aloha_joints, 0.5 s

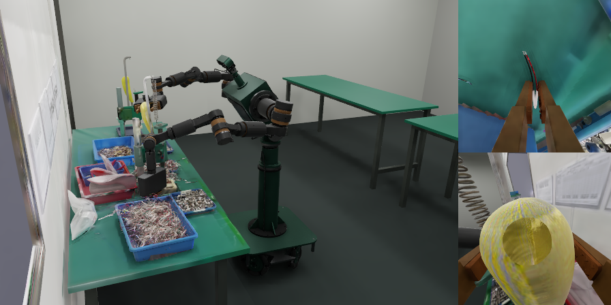R joints 40 118 126 13 -121 -32 93, 750 249 391, 38 92 -7, 91 -38 -15, 61. L joints -46 71 47 -46 -130 70 37, 760 443 12, -1 1 -100, -77 -63 0, 5. Base. Camera 956 2085 845, -30 -89 -34, -95 32 0
[-0.805, 1.233, 0.828, -0.795, -2.272, 1.230, 0.643, 0.07, 0.696, 2.065, 2.206, 0.232, -2.119, -0.558, 1.632, 0.85, 0.000, 0.000, 0.000]

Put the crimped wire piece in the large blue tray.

[-0.904, 1.206, 0.797, -0.841, -2.243, 1.323, 0.710, 0.00, 0.696, 2.065, 2.206, 0.232, -2.119, -0.558, 1.632, 0.83, 0.000, 0.000, 0.000]
